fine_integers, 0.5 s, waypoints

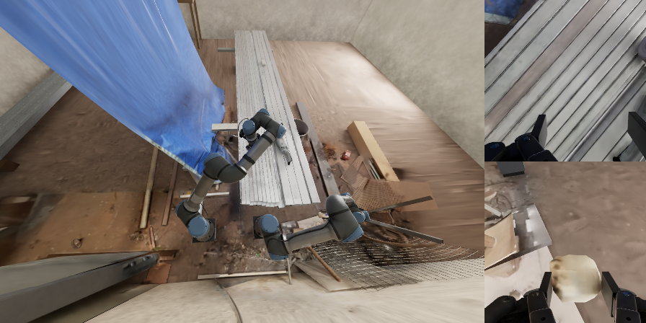R 82 -810 234, 18 69 -70, 97 -25 0, 49. L 561 -175 667, 24 -24 -94, 67 -66 34, 77. Camera -118 -8 1564, 51 -6 -86, -5 -100 4
8185,-80994,23386,-19983,-15491,-8385,4884,56137,-17481,66675,25985,10863,1892,7668

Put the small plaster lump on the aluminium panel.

3822,-79638,9262,-19551,-13591,-10446,936,56135,-17494,66653,25973,10860,1896,7694
